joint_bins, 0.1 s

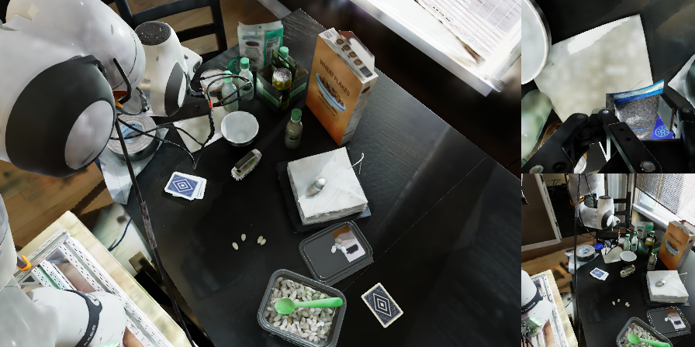R joints -3 29 26 -128 -20 161 -17, 520 255 109, 10 14 -98, -83 55 0, 48. Camera 233 -298 901, 33 29 -90, 66 -75 -1

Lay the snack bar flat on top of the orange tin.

137 129 121 131 129 130 145 22
